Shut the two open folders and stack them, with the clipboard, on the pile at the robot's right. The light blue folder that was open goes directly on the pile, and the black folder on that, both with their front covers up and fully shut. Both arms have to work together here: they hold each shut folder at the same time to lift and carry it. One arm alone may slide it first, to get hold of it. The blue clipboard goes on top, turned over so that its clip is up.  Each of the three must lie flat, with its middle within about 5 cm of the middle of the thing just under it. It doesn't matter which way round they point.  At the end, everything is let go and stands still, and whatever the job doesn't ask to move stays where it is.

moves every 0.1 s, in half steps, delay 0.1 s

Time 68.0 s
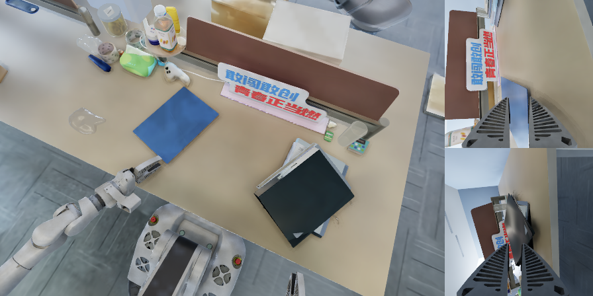C569 R557713225528525593473595482024e470659104 L437728324563539568474592471038e331664205 E500533

L503510501500500500495
L503506501
L504504500
L504506500
L504508500
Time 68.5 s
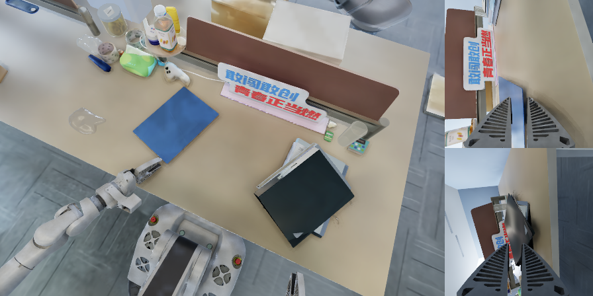C569 R557713225528525593473595482024e470659104 L436731324562540568474592470030e332665205 E500533

L504506500
L504506500
L504506500
L504508500
L500500500
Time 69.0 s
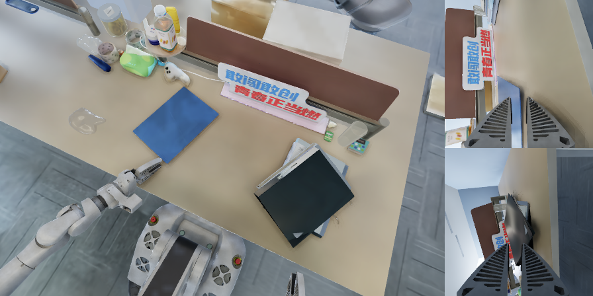C569 R557713225528525593473595482024e470659104 L436733324562539568475592470030e333665206 E500533

L500500500
L503502501
hold
L504498500
L504496500
L512496508
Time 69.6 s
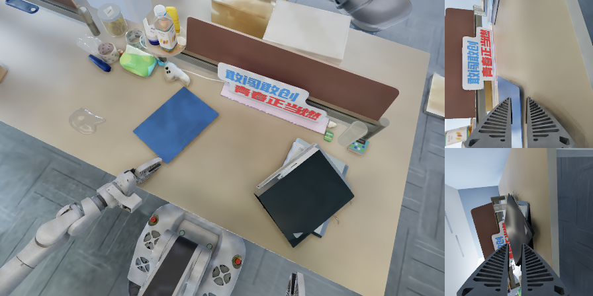C569 R557713225528525593473595482024e470659104 L436733325562539568474592471029e333665206 E500533

L519498513
L519498518
L515498519
L512498516
L509498511
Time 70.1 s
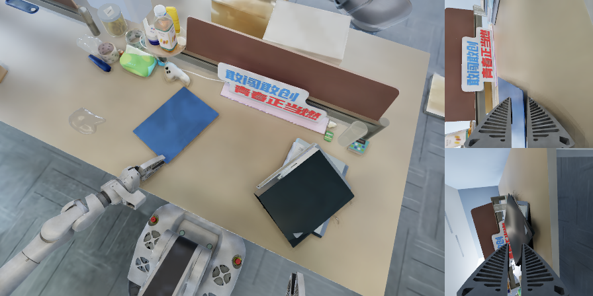C569 R557713225528525593473595482024e470659104 L439733328563539567474592470029e335667209 E500533

L509498509
L508498512
L506498513
L508498512
L506498508
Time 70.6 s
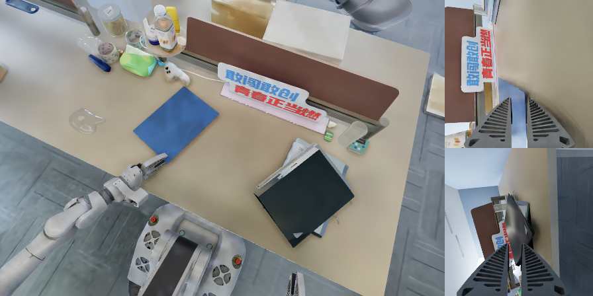C569 R557713225528525593473595482024e470659104 L442733330563539567474592470029e336668211 E500533

L501498506
L500498504
L500498504
L499498503
hold
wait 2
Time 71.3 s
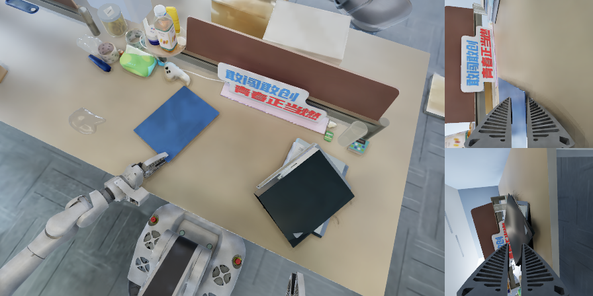C569 R557713225528525593473595482024e470659104 L442733330562539568474592470029e337668212 E500533

hold
L501500502499498498471
L501500502499498498471
L500502500502500499489
L500506500
L500508500
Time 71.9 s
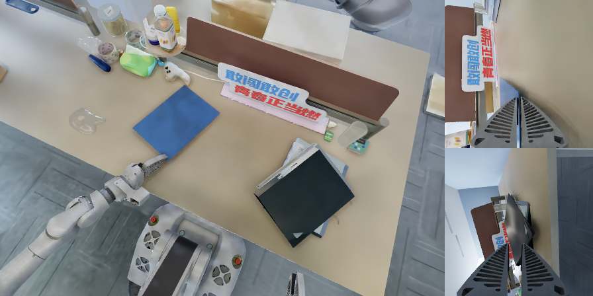C569 R557713225528525593473595482024e470659104 L442733330562538568475592471004e337669211 E500533

L500508500
L501498497501500497496
L502488495506500493496
L504470489513500485496
L506458484519500478497
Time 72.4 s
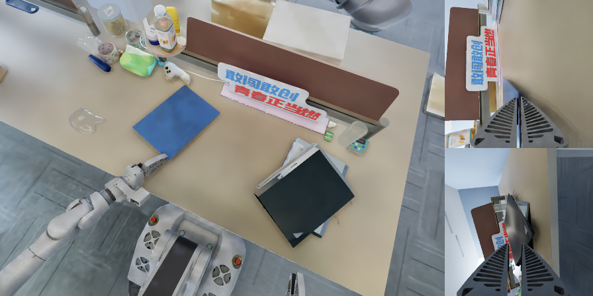C569 R557713225528525593473595482024e470659104 L442730331564533570479594475004e337669211 E500533

L509454481521500475497
L509454481521500475498
L508466483516500482499
L506476489512500488499
L505490491504500494499
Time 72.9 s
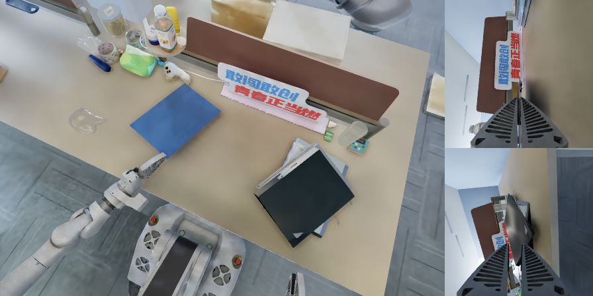C569 R557713225528525593473595482024e470659104 L444719327567508574497600492002e338670207 E500533

L503500497
hold
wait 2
L503484501496502495499
L503470503492502493499
L505438506483502486499
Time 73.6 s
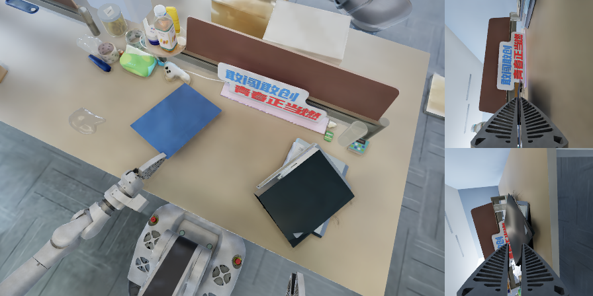C569 R557713225528525593473595482024e470659104 L444718327567507574499600492002e339670207 E500533

L507416506475502483499
L511398504472504482499
L514396502467506482499
L517396503466508485499
L514398507466508487499
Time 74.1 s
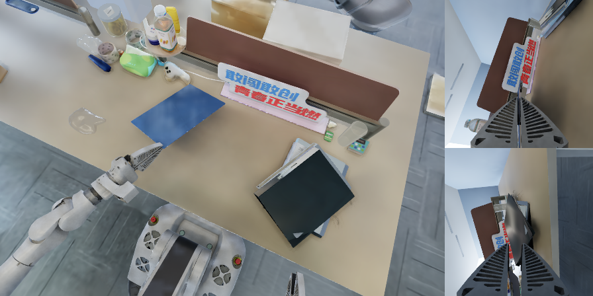C569 R557713225528525593473595482024e470659104 L445696329571515569514593465002e334666205 E500533

L514396507465508492499
L517396508464508494499
L519396507465508496499
L519394509465506496499
L521398508464506499499
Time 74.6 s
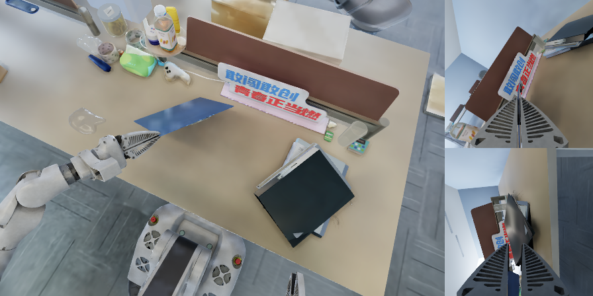C569 R557713225528525593473595482024e470659104 L449676330576531557516577438002e333665214 E500533

L523398507463506502499
L525400506464504503499
L528406504467504504499
L530414504467502504499e511386638
L531420505465498505499e513370628
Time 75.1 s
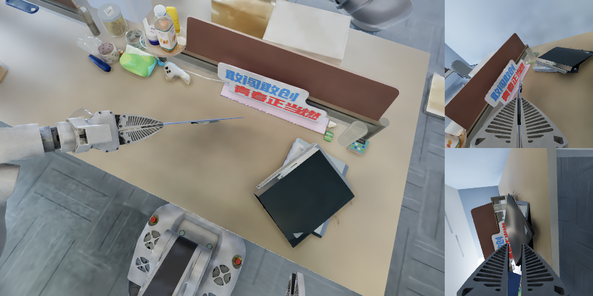C569 R557713225528525593473595482024e470659104 L457654328579551535509547412002e339653249 E500533

L529432506467494509499
L537432503468492506499
L546434494467492500499
L552438489468490497499e503350549
L558448487470486496499e488340532
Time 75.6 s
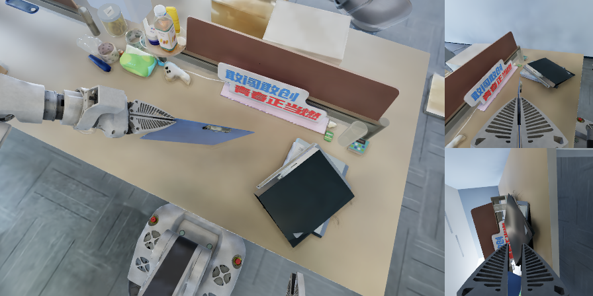C569 R557713225528525593473595482024e470659104 L468643324576563518509517402002e347629273 E500533

L557452489465480496499e492336526
L567446487459472492499e511356528
L575436485455468488499e530386532
L584432486453464484499e538414531
L592428484451462481499e542432529
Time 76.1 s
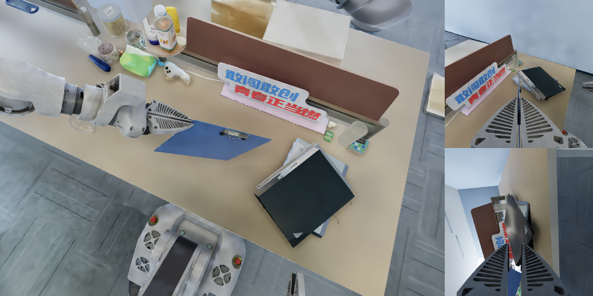C569 R557713225528525593473595482024e470659104 L480640321577563512516500401002e349612278 E500533

L599430485452462478499e540446524
L601434489453462475499e536464521
L593448497455464474499e532486516
L582466502462470476499e527512512
L563500504476480480499
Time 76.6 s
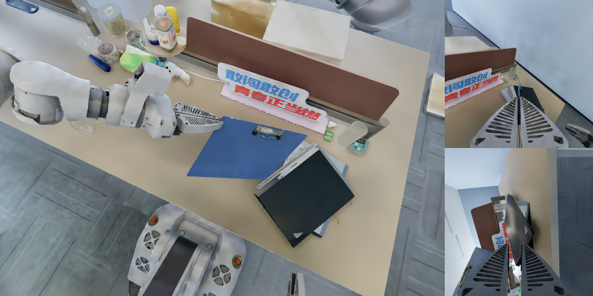C569 R557713225528525593473595482024e470659104 L500630316584553512534466412002e355606282 E500533

L553530495481488482499
L548552489480492485499
L542560491483492486499
L541562490483492486499
L541564490483492486499
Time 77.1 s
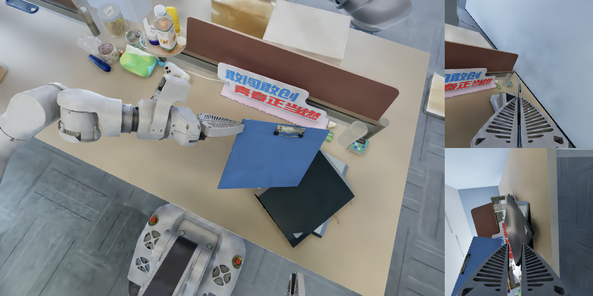C569 R557713225528525593473595482024e470659104 L512639316589543513537448423002e359618282 E500533

L541564490483494486499
L541564490483494486499
L539564493483494486499
L537564494481494487499e521570479
L535566495481492487499e524570476
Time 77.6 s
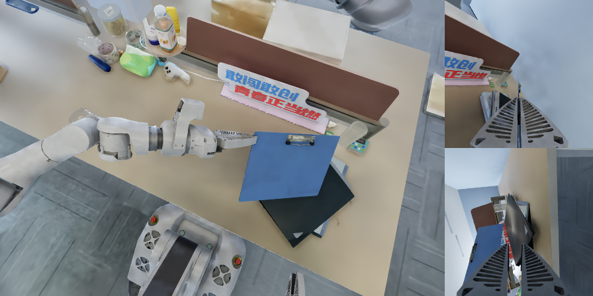C569 R557713225528525593473595482024e470659104 L522654314593534513534434433002e362632279 E500533

L537568490481494487499
L535568490481494487499
L533564496481494487499
L531568495481494487499
L528568494480494490499
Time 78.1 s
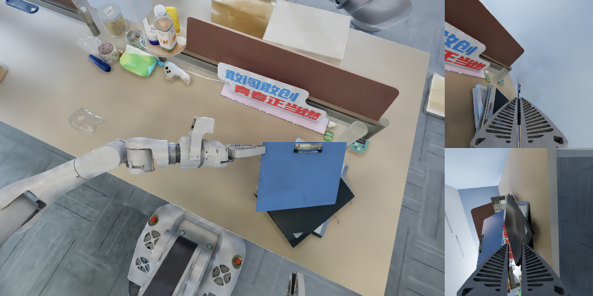C569 R557713225528525593473595482024e470659104 L530670313596526513529421447002e368646274 E500533

L526570495480494490499
L526568495480496490499
L522570494478496490499
L519568493479494492499e530540471
L515570493479494492499e530540469
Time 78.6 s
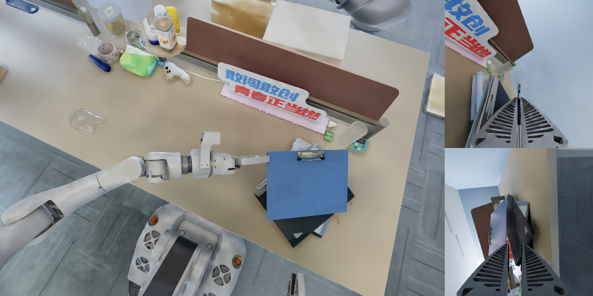C569 R557713225528525593473595482024e470659104 L536687311597520513524410463002e375654269 E500533

L513572485480496494499
L506548489488500497499
L506538493490500498499
L505538496489498496499
L505538491488498497499
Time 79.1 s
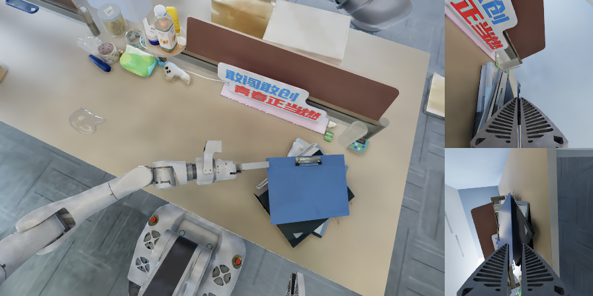C569 R557713225528525593473595482024e470659104 L538701310597518514521405475002e380660265 E500533

L502524495493500499499
L501518497
L501516497497500499499
L503518497
L503516497
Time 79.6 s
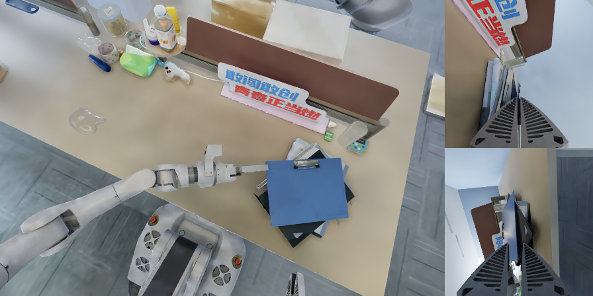C569 R557713225528525593473595482024e470659104 L539707309597518513521404480002e383661264 E500533

L502514499
L501506502499500498499
L501506502
L500508500
L502510499
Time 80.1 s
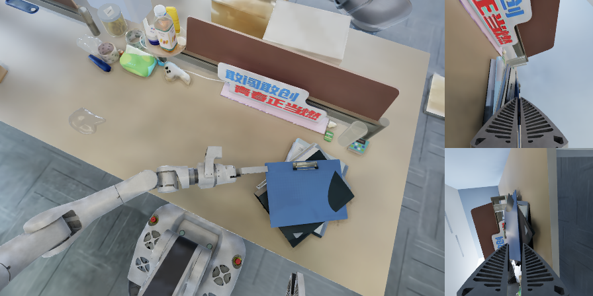C569 R557713225528525593473595482024e470659104 L539710309598518513520404481002e384661264 E500533

L500506500
hold
hold
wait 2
L501500502500500500519
L501500502500500500519
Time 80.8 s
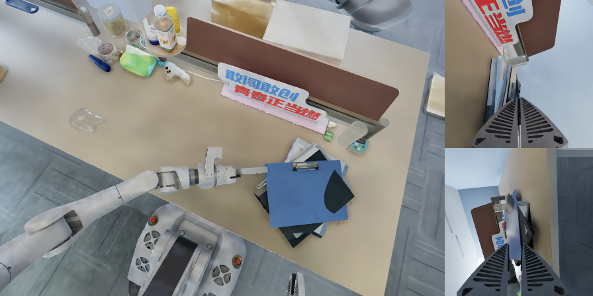C569 R557713225528525593473595482024e470659104 L539711309598518513520404481003e385661264 E500533

L500500500500500500515
hold
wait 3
L497500499
hold
L482498499
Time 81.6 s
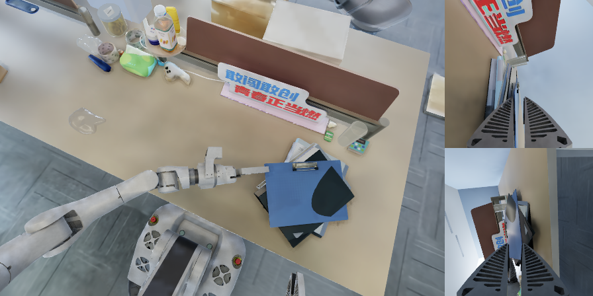C569 R557713225528525593473595482024e470659104 L539711309598518513520404481018e384661264 E500533

L468496497
L450490497
L441486492
L440478490
L444470488
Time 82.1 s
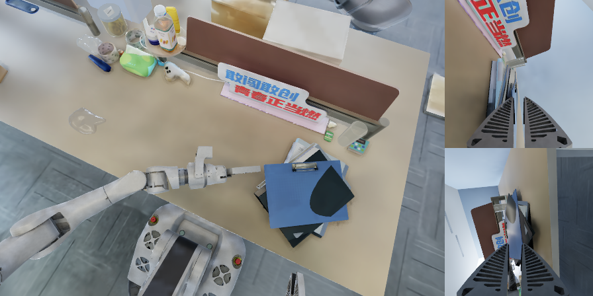C569 R557713225528525593473595482024e470659104 L531708308598517514519404480018e376662262 E500533

L451464490
L457464489
L469472490e464500484
L478482490e476502487
L488498488
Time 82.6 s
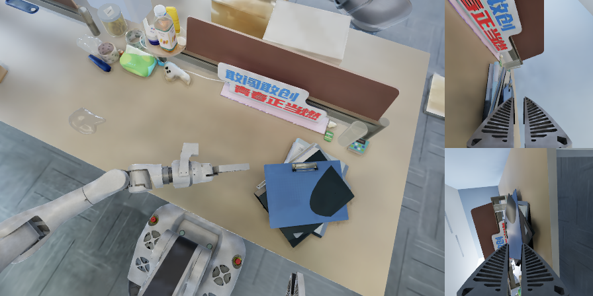C569 R557713225528525593473595482024e470659104 L520698307598517514520404480018e363661260 E500533

L495502494
hold
hold
hold
hold
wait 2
